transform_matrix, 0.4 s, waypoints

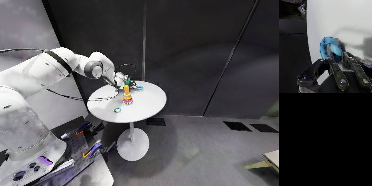R 830 233 40, 71 -40 -58, -50 29 -82, 27. Camera 192 -485 498, 61 63 -49, 72 -70 -1
matrix: -0.492 -0.504 0.710 0.830 -0.871 0.286 -0.400 0.233 -0.001 -0.815 -0.579 0.040; gripper: 0.027

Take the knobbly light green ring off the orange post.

matrix: -0.499 -0.492 0.713 0.834 -0.866 0.300 -0.400 0.235 -0.017 -0.818 -0.576 0.035; gripper: 0.042
